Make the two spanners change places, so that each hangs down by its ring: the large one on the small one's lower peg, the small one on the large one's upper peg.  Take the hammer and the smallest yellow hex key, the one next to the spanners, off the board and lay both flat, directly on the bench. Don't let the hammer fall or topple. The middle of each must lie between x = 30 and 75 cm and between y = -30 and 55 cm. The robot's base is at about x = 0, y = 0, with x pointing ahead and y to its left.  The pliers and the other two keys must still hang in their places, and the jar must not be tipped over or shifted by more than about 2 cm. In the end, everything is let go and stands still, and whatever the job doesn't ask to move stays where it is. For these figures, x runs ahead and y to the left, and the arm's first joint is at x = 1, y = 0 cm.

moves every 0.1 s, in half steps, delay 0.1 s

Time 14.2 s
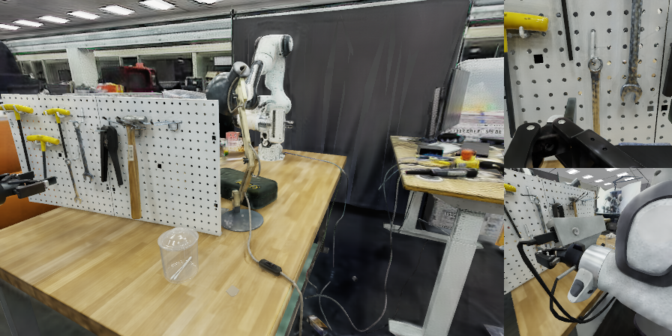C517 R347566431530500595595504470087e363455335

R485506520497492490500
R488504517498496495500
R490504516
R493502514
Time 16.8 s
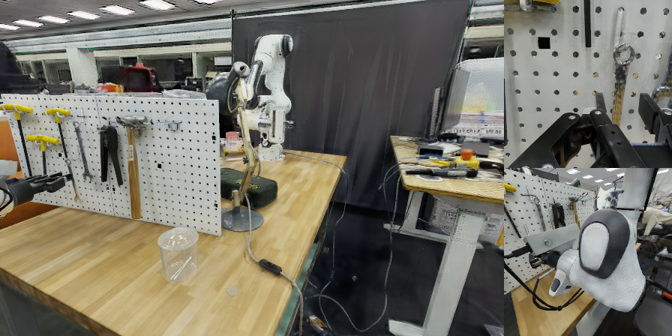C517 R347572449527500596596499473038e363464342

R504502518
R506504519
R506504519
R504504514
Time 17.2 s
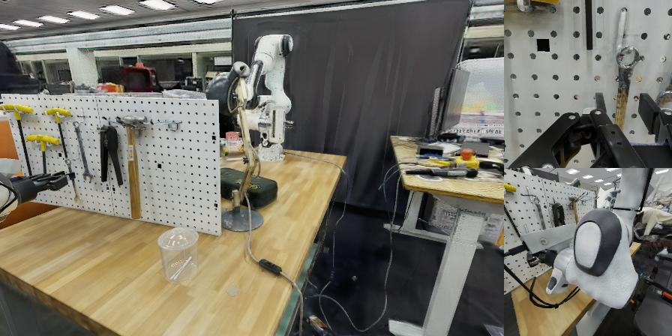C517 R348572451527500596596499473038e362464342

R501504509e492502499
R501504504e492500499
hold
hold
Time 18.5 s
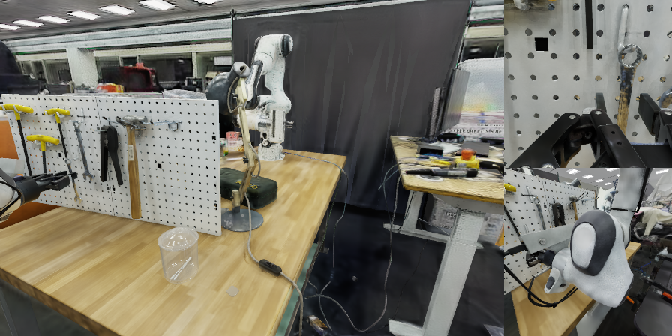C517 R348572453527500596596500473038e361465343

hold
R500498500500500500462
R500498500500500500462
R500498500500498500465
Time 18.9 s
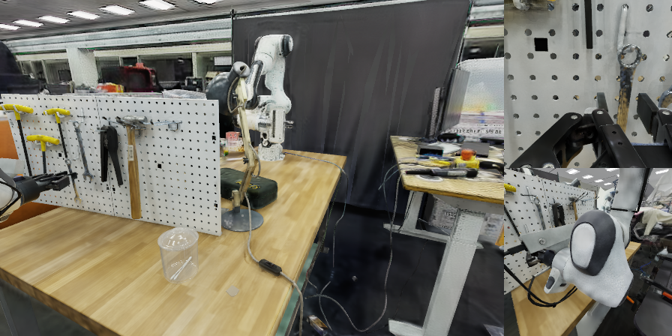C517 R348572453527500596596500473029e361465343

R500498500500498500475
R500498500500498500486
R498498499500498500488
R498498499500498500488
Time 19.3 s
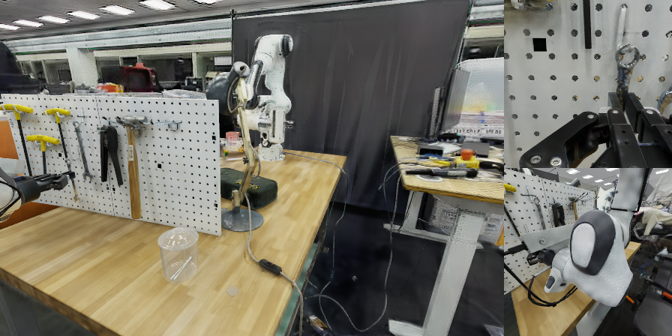C517 R348572453527500596596500473012e361465343

R498498499498498499488
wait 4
R496490494
R495482490
R493476478
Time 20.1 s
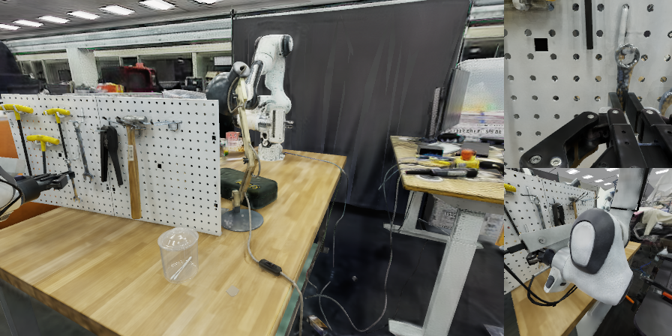C517 R348572453526501596596500474012e361465342

R492468468
R490466450
R490466437
R492468414499506502490
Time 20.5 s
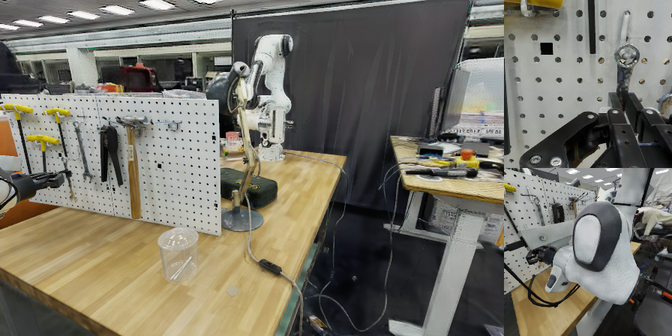C517 R346570450525502597597500475012e361462340

R495470399498510506490e482446449
R502468403500510506490
R521472408495516515490
R542478415488524523490
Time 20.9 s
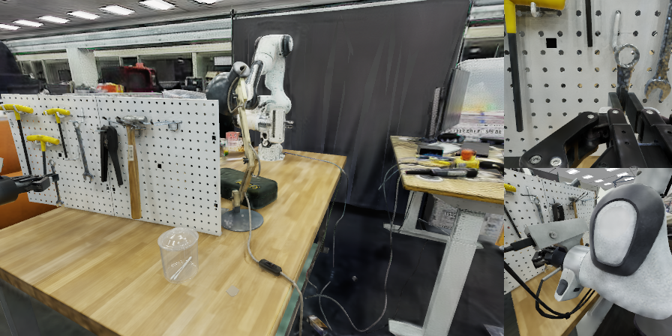C517 R344570439527507596596502473012e360456335

R557486420481530529490
R564488427478530533490
R567488430477532534490
R569492431475532536490
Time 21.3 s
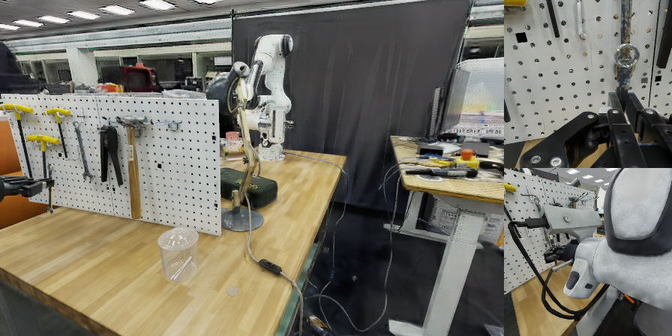C517 R351571428537524589590514459012e362448327

R566496432475532536490
R564498433475532536490
R559502434476532534490
R556504437476532534490
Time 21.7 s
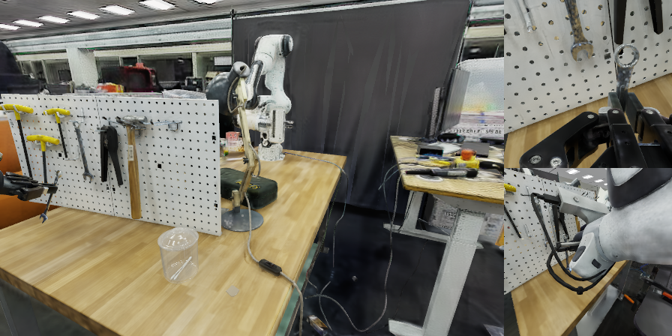C517 R358572420543543580581522445012e366443320

R553510440476532534490
R552512442474532533490
R551518446472530531490
R549520449472528531490
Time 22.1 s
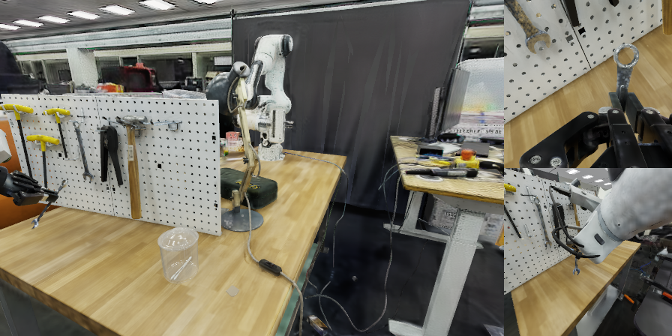C517 R364576412543562566566529430012e370439315

R548526453471528530490
R546530454471528530490
R542534458469528529490
R540536459469526529490
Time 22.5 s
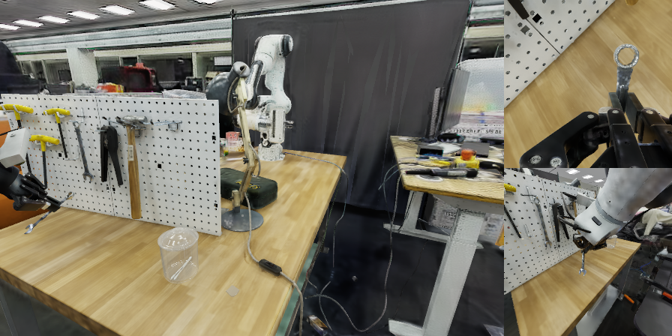C517 R370581406538580548546528416012e374438313

R537542460468526531490
R535548461468526531490
R533554461467526533490
R531560460467524533490
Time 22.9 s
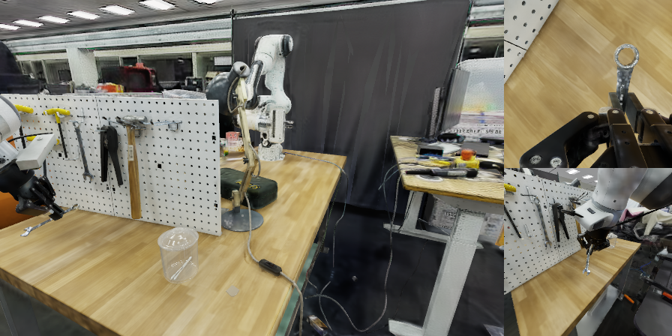C517 R373584402529590533531524408012e378438313

R529562459467524535490
R525564458467522535490
R519564458466522537490
R515564457465522539490
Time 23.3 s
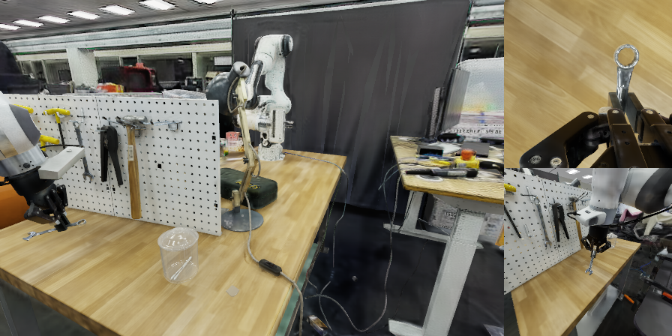C517 R378591398516597516513514402012e384441317

R509572461472516533490
R507574468477510524490
R497566478481504517490
R489560488485500512490
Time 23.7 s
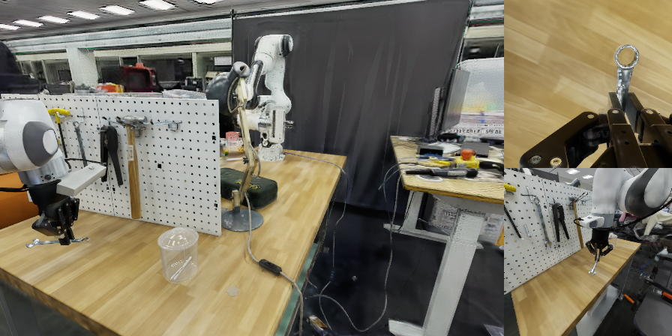C517 R382600393503600505500505400012e393445321

R485554495488498509490
R489546496492496506490
R493544495492496504490
R495540496493496502490
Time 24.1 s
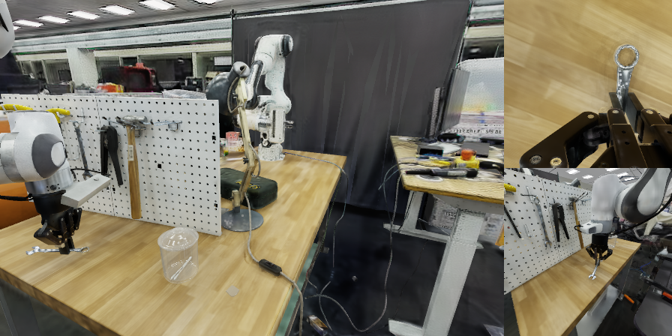C517 R381605392499600502499502400012e396449324

R495538496496496501490
R495534496496496501490
R496532494
R496532494
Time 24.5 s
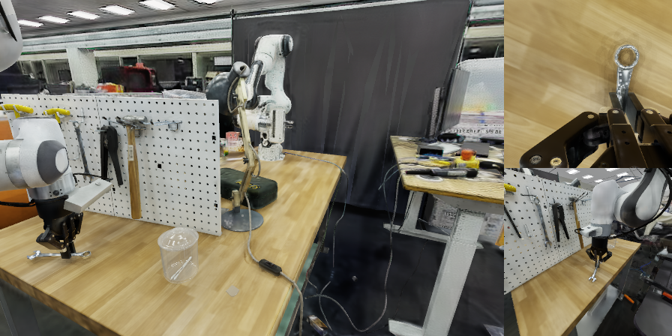C517 R381607393499600502501502400012e397451327

R496530494
R494526494
R494522494
R494520494
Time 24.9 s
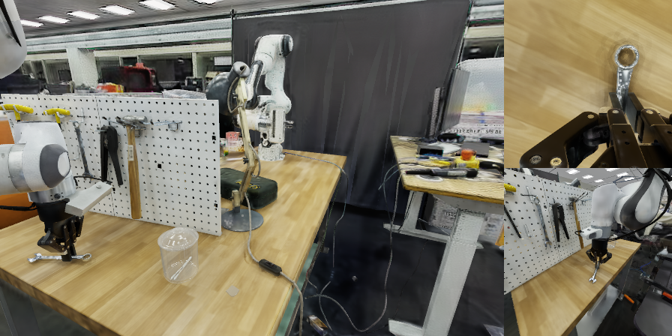C517 R381609392499600502501502400012e397452328

R496518494
R496516494
R498514495
R498512495
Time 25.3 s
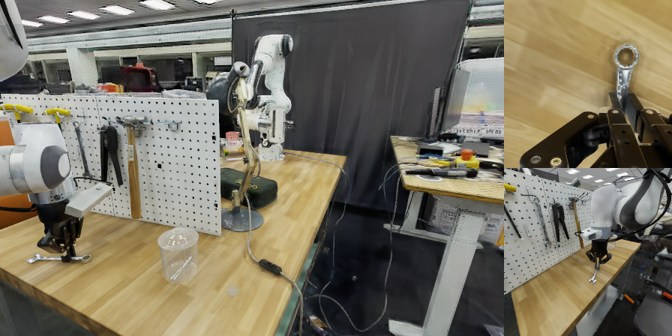C517 R380610393499600502501502400012e397452329

R500510494
R500508494
R500508494
R500508494
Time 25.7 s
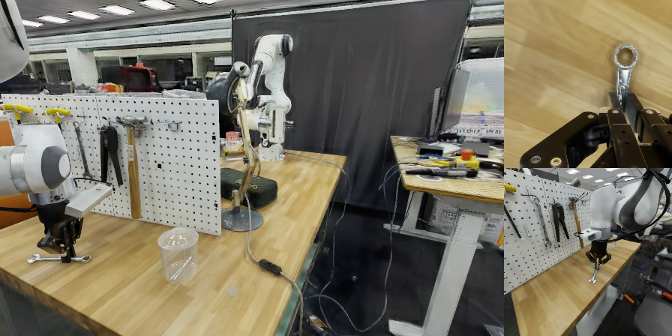C517 R380611393499600501501501400012e397453329

R500508494
R499500496
R501494498
R501494498496500501522
R501494498496500501522
R501494498497500501521
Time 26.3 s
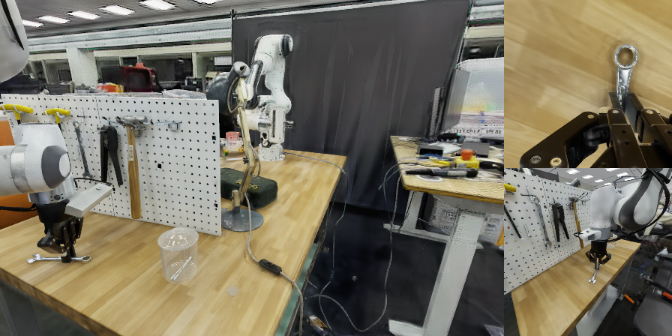C517 R380611393499600501501501400017e397453329

R501492498499500502512
R499492497
R501492498
R501492498
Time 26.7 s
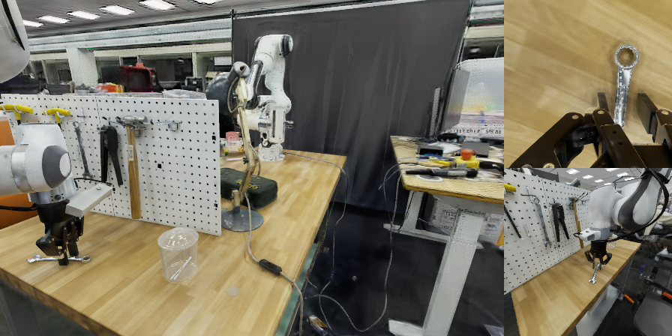C517 R380611393499600500501500400034e397453329

R501494496
R501494496
R501496496
R501496496
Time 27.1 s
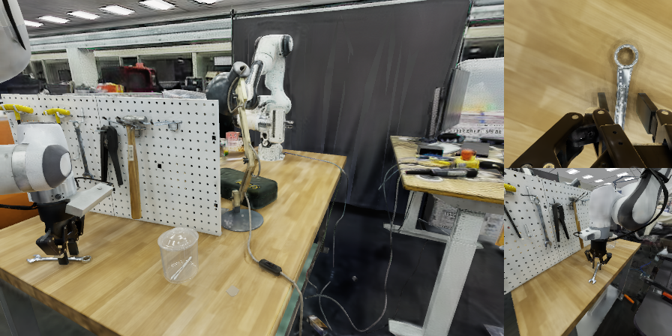C517 R380610393499600500500500400034e398453329

R501496496
R501470496
R499442497501498496500
R496412505509492486508
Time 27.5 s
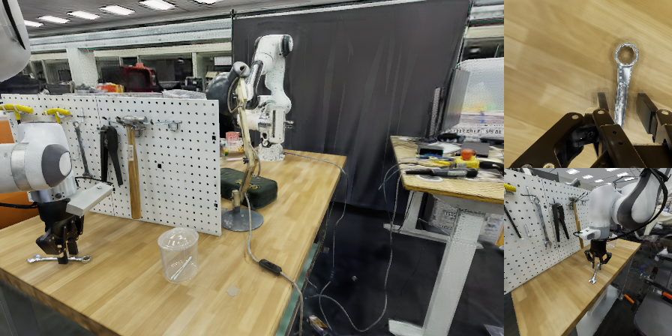C517 R380608393498600500501500400034e397451327

R493392508517484476508
R486396510522478467506
R482408511526476461500
R478422514529476459500
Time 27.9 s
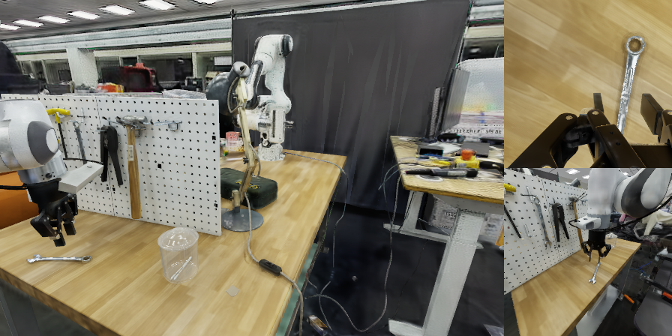C517 R378596397507599508511507401042e391445321

R477432517531478460500
R478436520532478462500
R479438522534478463500
R479438524534478463500
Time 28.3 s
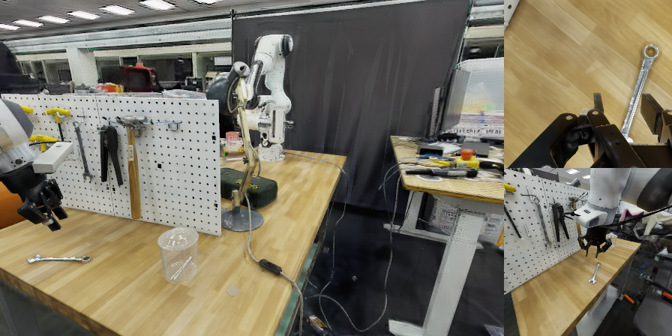C517 R374587400524594524529517406042e381439315

R476438526533478465500
R474438527533478465500
R474436527535476466500
R472438526535476466500
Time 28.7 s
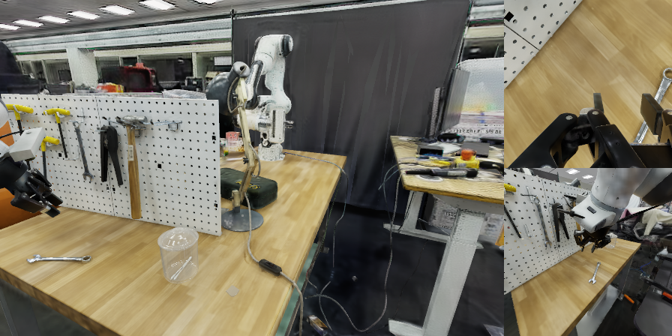C517 R371578404538583542546523414042e375437311

R468438525535476468500
R466438524535474468500
R464438525534474469500
R464440524534472469500
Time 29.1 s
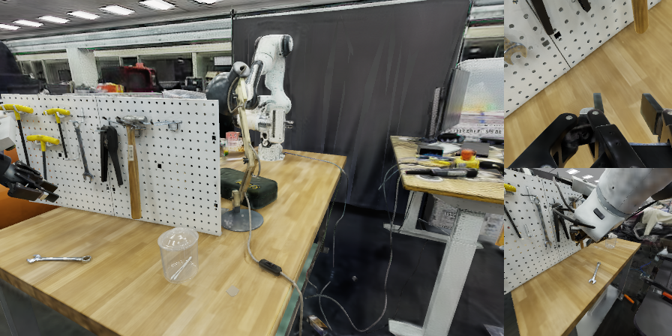C517 R368570409546567559562524425042e371436307

R464440524534472469500
R464442525536470470500
R462444529535470472500
R464446536533470471500
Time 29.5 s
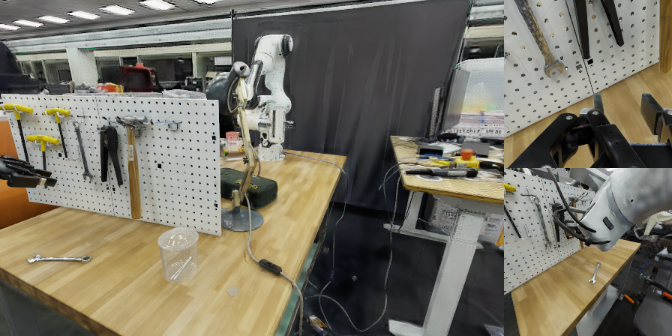C517 R364561414547547574576520439042e368435305

R466446543533470471500
R470450555531468471500
R473458567531468473500
R479468578528468474500
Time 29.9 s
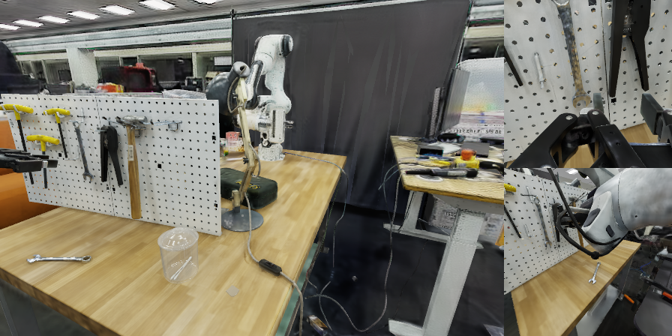C517 R362550421543525587588512453042e367435306

R482476587526470475500
R485490579519476483500
R489496585515480486500
R491500588511482487500
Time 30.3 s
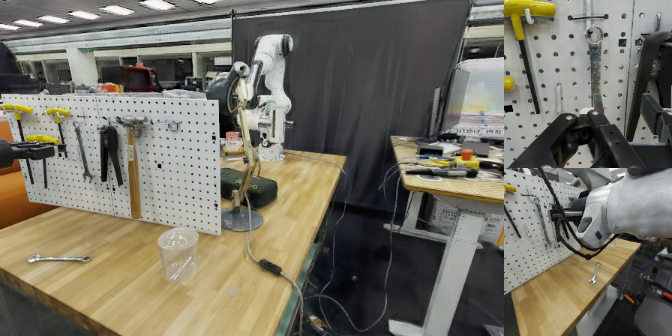C517 R361543431534507594594504466042e368437311

R491506573508486490500
R495512570504488495500
R497518564501490498500
R497518563500492500500
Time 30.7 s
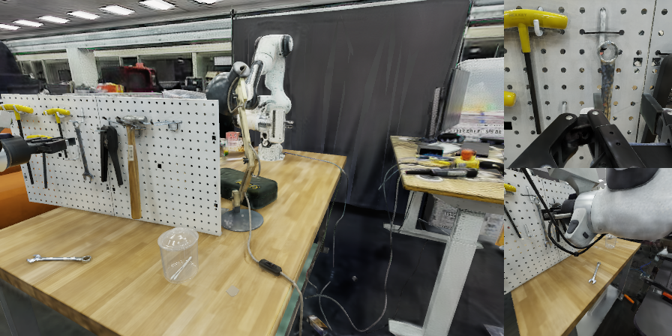C517 R362540440530500596596500470042e369440316

R496522549499494502500
R493524544497494503500
R493526540497492503500
R493524538497492503500
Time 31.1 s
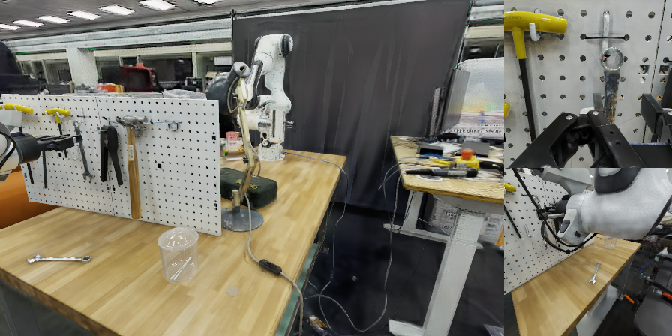C517 R363539445530498595596499470042e370442319

R493526538495492502500
R494526536494492504500
R492526535494492504500
R492526535494492504500e492516523
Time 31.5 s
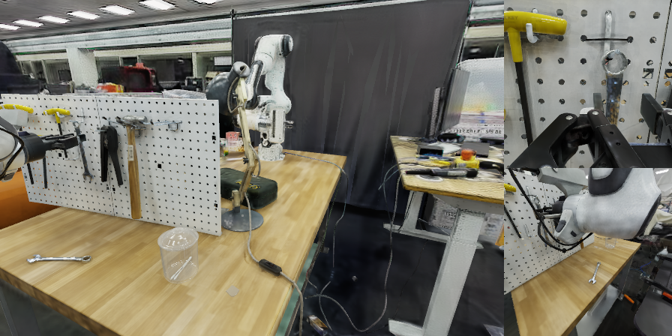C517 R364539448529497596596499471042e370443321

R492526529494492504500e491514520
R488526523495492502500
R481526519496492505500
R480526516496492505500
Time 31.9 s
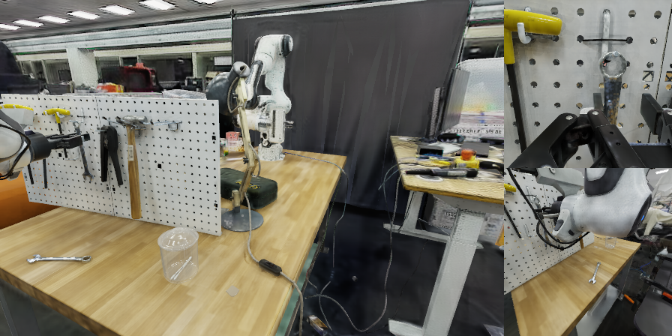C517 R366539450530498595595499470042e370443322

R480526514496492505500
R483524513496492505500
R485522512496494505500
R490514509498496506500
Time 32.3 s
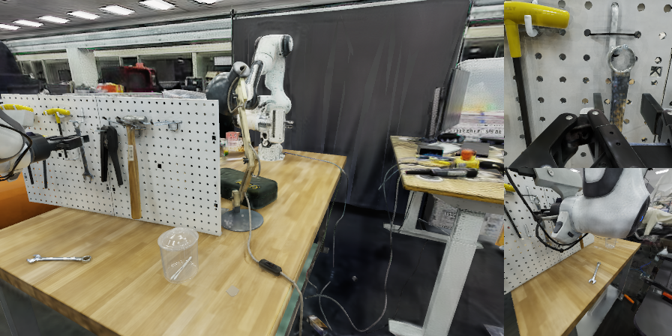C517 R364542452528499596596498472042e370444323

R494508504
hold
hold
hold
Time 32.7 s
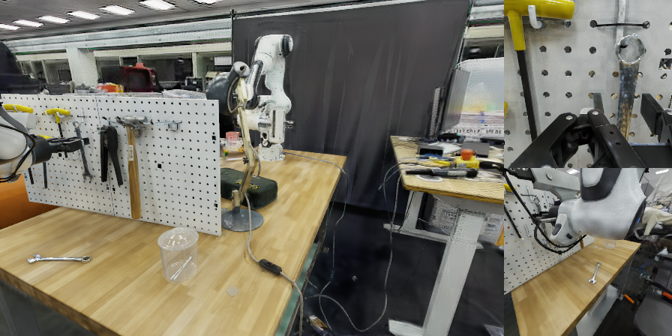C517 R363543453527500596596500473042e369445324

hold
hold
hold
hold
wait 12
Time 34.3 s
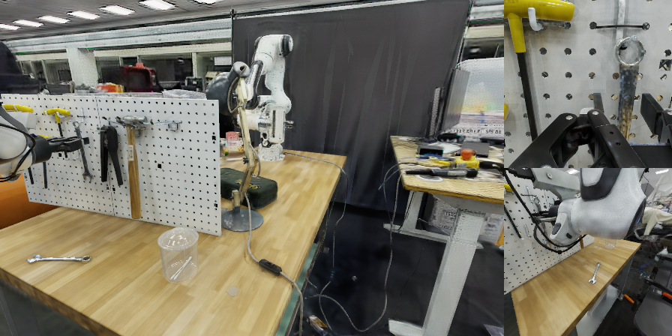C517 R363542453527500596596500473042e369445324

hold
R501500498500500500460
R501500498500500500460
R500500500500500500461
R500500500500500500471
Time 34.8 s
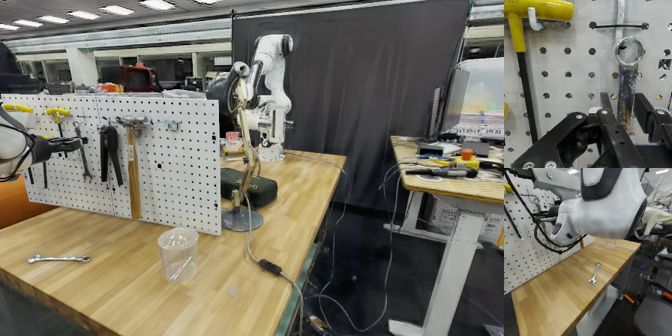C517 R363543452527500596596500473023e369445324

R500500500500500500482
R502500501500500500484
R502500501500500500484
R502500501500500500484
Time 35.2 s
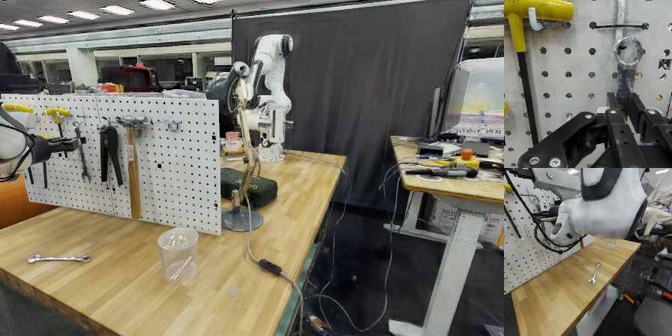C517 R363543452526500596596500474015e369445324

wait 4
R499492496
R497484490
R493476478
R492470470
R485472450
R480476436
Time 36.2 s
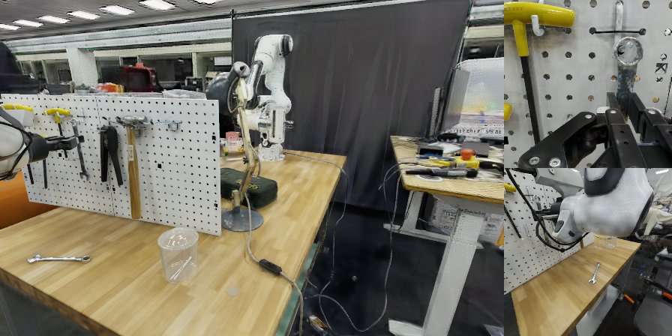C517 R363541450526501597597500474015e369443321

R469506436
R461532442
R460544456
R461562474504504499490
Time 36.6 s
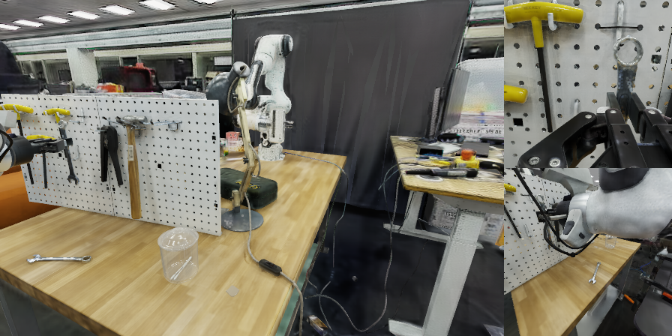C517 R358542441525502597597499475015e368441318

R461576491504504499490
R461588501506504502490
R472572507506504502490
R469576515506506502490
